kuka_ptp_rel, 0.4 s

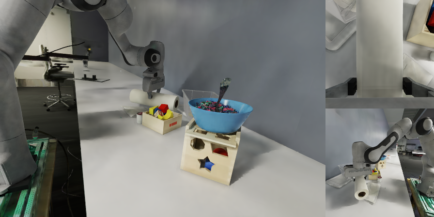R joints 11 31 14 -101 -9 131 126, 608 264 93, 1 1 -100, -79 -61 -1, 73. Camera 198 -623 331, 45 84 -30, 89 -45 8

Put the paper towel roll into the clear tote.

PTP_REL {A1 -1.12, A2 -5.01, A3 1.58, A4 6.27, A5 -0.44, A6 -11.46, A7 -17.68}
GRIP(32.1)
